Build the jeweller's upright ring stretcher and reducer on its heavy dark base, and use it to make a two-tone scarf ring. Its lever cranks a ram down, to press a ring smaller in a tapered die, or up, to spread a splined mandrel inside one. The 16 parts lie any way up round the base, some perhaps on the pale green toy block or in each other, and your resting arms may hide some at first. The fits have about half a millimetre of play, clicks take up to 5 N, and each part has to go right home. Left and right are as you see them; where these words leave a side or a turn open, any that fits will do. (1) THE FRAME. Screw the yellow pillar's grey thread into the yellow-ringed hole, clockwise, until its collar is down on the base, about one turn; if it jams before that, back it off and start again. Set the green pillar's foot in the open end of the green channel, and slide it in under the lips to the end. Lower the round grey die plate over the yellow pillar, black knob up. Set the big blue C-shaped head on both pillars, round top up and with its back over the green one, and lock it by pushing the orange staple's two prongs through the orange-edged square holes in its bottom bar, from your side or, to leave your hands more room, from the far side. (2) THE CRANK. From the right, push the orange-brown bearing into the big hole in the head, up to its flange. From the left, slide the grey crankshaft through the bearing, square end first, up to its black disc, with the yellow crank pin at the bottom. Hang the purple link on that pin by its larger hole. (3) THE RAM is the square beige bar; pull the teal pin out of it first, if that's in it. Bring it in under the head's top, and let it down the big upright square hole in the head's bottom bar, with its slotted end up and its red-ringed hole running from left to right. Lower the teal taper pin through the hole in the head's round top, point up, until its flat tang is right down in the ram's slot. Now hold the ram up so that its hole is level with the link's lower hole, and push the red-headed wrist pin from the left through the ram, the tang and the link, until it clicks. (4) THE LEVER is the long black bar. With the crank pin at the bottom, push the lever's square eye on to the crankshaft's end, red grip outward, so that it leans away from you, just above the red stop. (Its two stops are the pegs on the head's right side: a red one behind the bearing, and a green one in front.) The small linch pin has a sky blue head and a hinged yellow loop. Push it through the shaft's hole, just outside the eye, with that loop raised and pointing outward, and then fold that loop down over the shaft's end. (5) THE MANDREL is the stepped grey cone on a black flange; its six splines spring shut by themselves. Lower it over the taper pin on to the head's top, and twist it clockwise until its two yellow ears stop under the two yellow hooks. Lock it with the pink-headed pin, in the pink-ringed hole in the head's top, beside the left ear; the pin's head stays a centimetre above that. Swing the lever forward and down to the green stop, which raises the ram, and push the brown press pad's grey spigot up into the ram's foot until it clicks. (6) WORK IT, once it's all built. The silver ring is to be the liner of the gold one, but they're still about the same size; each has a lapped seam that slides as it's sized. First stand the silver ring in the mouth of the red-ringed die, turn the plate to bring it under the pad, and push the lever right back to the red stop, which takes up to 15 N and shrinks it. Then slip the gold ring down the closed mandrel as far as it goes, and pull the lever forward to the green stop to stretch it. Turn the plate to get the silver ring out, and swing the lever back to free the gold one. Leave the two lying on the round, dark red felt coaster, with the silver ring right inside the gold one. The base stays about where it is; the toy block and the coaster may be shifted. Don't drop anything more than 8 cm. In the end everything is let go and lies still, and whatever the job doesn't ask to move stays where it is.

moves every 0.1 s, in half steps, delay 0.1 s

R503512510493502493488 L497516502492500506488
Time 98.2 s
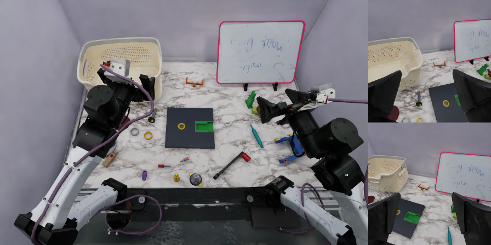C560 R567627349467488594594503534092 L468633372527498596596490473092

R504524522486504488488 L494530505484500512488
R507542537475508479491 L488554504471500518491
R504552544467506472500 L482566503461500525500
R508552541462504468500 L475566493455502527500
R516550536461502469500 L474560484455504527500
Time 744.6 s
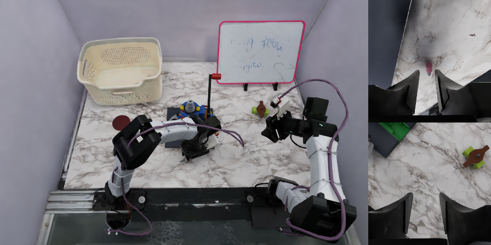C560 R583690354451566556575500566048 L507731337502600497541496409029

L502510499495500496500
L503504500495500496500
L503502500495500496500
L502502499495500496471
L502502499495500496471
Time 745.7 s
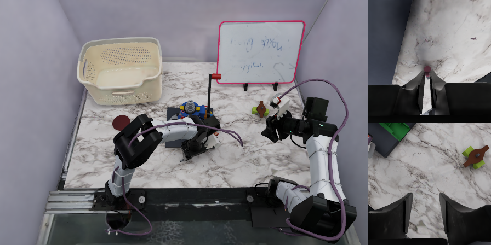C560 R583690354451566556575500566048 L507732337503600495541494409010

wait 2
L502480499
L502458499
L502458499
L504460502
L505468504
L503472505
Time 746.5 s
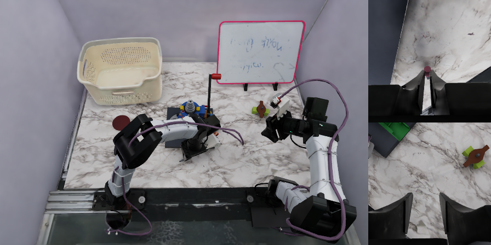C560 R583690354451566556575500566048 L507730336502600492541492409010

L506474505
L506480505
L503484505
L502490503
L502496503
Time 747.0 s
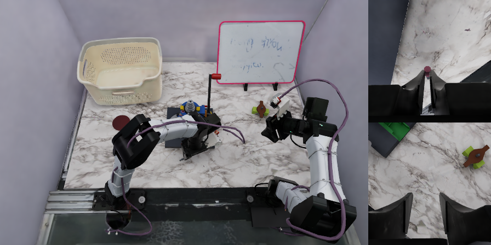C560 R583690354451566556575500566048 L507727337503600493541493409010

hold
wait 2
R497504507503494493500 L506480505504502492491
R495506513507488485500 L511460509508504484491
R492510523511482477500 L517430513512506472491
R491510531516476471500 L519410513516508464491
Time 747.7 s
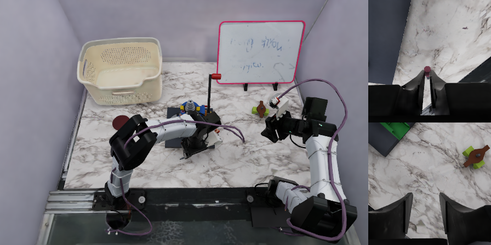C560 R582691354451568555573497568048 L508722338508600497539494408010

R494510533516480471500 L516422508513508466491
R498510538518480470500 L511428505512508469491
R495510541519480469500 L507436500511510470491
R495510538517480473500 L504450499510508476491
R492508540521480470500 L503442498512510472491
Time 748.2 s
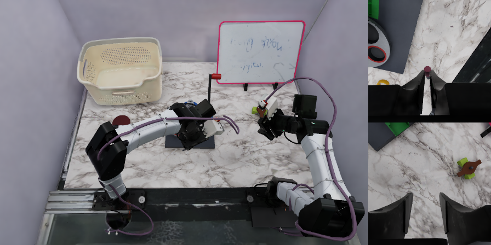C560 R579692358454571554560480577048 L510703340530595506534496406010

R490508541519480469500 L502440496513512471491
R490506537521480470500 L501452494513510473491
R486506539521480470500 L501446494516510471491
R486504542523480471500 L501442494517512468491
R485504538521482475500 L503454498513510473491
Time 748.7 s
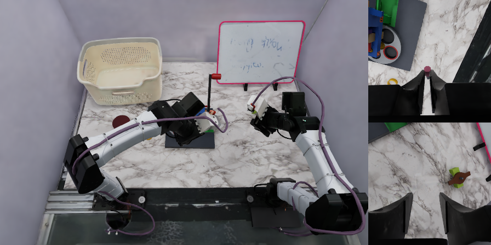C560 R576692363458572555546465582048 L509688339547587514529500404010

R479504540523480471500 L504446502518510470491
R474504543527478469500 L506444505522508465491
R463502544530474463500 L512450521524502461491
R458500545533472464500 L517452537525494455491
R458494545535474463500 L530470562522486455491
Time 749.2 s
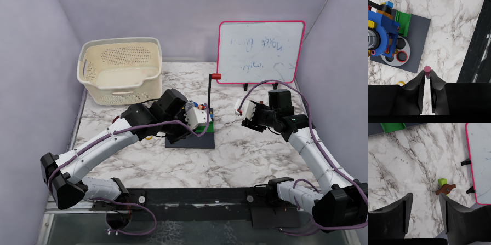C560 R569692368460572557524448582048 L506674339564573525529508404010

R455490544538474463500 L540488580520480456491
R450486541539476465500 L541498591516476454491
R445484537542476465500 L542496596517472451491
R442480532543476467500 L532484595519470447491
R438476530543478467500 L528474593522472445491
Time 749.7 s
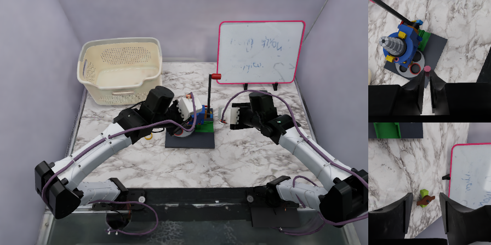C560 R557690372462568563496431572048 L507675353572556541545509411010

R434472525544478469500 L520468579522476448491
R430468519545480470500 L518466566519480454491
R427464511547480473500 L516466553518486460491
R425462505549480475500 L513470545518488463491
R425466495547482476500 L505476541514488465491
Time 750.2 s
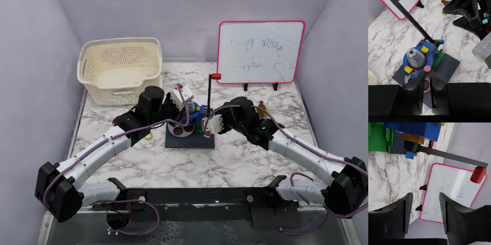C560 R541685372459559570471419552048 L507671364575536556558507419010

R424466490548484478500 L500480537513488466491
R447472494538490485500 L504480529512492472491
R449478487538492485500 L506482523511494475491
R447482481539494486500 L507484517509496479491
R450486479536494489500 L505490514509496481491
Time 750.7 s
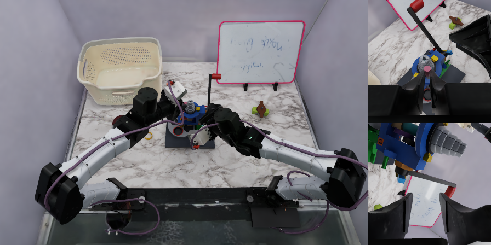C560 R528681368456549575456415529048 L505669369574525562563504423010

R448498466535492490500 L503492515507496483491
R458498466537494493500 L502496513507496483491
R458500462537494493500 L502496513506496484491
R470498475528498497500 L503498510504498485491
R489488495521504502500 L504502509505498487491
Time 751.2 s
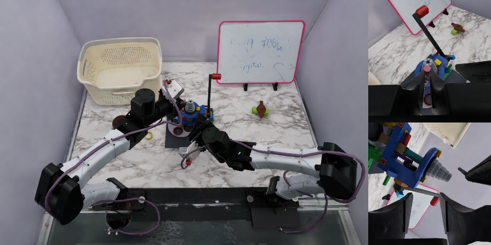C560 R517685359451541577446417510048 L504668371574520564565503424010

R505480506515508507500 L503510510505498487491
R506484505512508506500 L501520509505496487491
R507494503508506504500 L500522510504496485491
R507496503507506503500 L501518512506496484491
R504498499 L498516514506496484491
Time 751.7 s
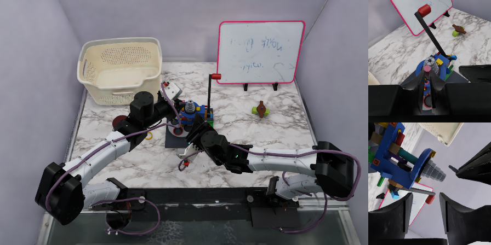C560 R517683360453536581448415507048 L503671371573517566566502425010

R500498500 L499516516507496485491
L499520513507496485491
L504524509505498487491
R500504500 L506528508502498489491
L506524508501500492491
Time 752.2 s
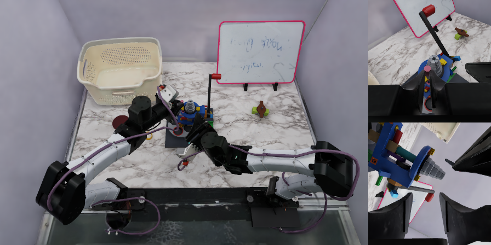C560 R517682360454534582449414506048 L502673373573512567568501427010

L505524506501500492491
L505526506501500492491
L505528504500500493491
L505524504500500493491
L504518502500500493491
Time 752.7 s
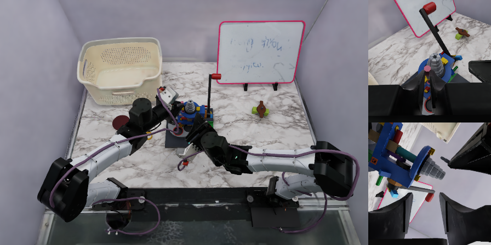C560 R517682360454534582449414506048 L502675373573511568568501427010

L504514502500500493491
L504516502500500493491
L504518502498500494491
L504518502
L504514502
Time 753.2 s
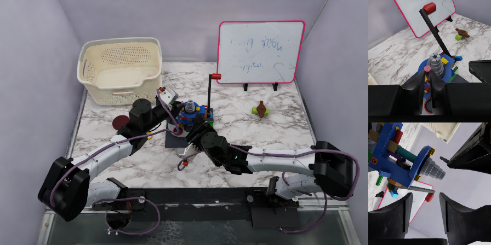C560 R517682360454534582449414506048 L503677373573511568568500427010

L504502502
L504490502504500495491
L503488500
L500494500
L500500500
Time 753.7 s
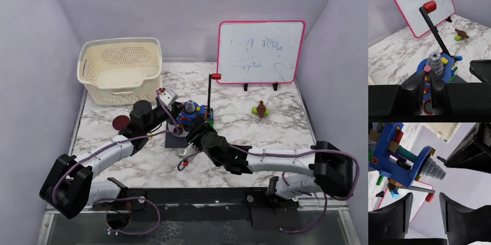C560 R517682360454534582448415506048 L503677374573508568568499427010

L499504498
L499504498
L499504498
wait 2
L502508496
L503514493
L504516495
L505512497
L504506502
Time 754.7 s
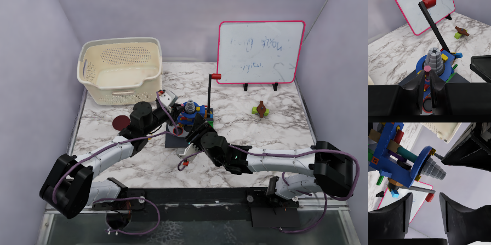C560 R517682360454534582448415506048 L503680373573510568568498427010

L502504506
L502502503
L502498503
L502496503
L502494503
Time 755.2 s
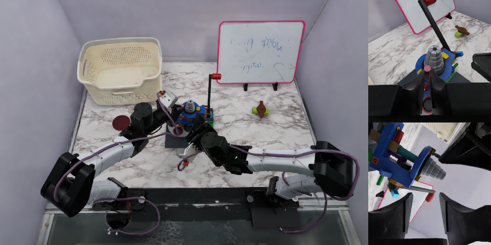C560 R517682360454534582448415506048 L503681373573510568568498427010

L502496503
L501498502
hold
hold
hold
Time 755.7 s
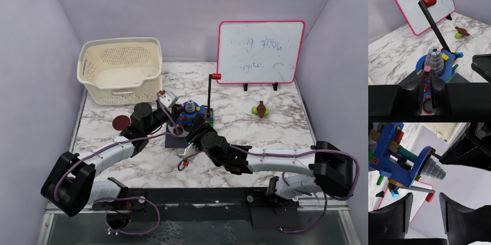C560 R517682360454534582448415506048 L503680373573509568568498427010

hold
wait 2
L503502500496500505491
L504502499493500507491
L506504501488500511491
L507500503487500512491
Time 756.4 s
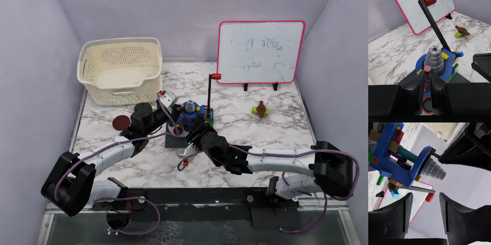C560 R517682360454534582448415506048 L503682373573512568568498427010

L505494504490500510491
L503494505493498507491
L502492503496498505491
L502492503
L502492503
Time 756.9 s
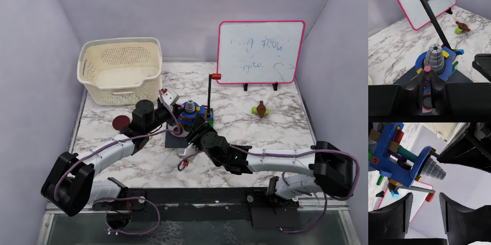C560 R517682360454534582448415506048 L503682374572516567568497427010

L501492502
L501494502
L501494502
L501492502
L500492500
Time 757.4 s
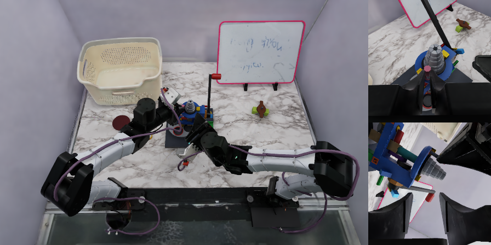C560 R517682360454534582448415506048 L503682374572519567569497427010

L500492500
L500492500
L500494500
L498494501
L497494502
L498494501
L500494500
L500498500
L498500501
L498504501
L500506500
L500508500
L500514500
L500516500
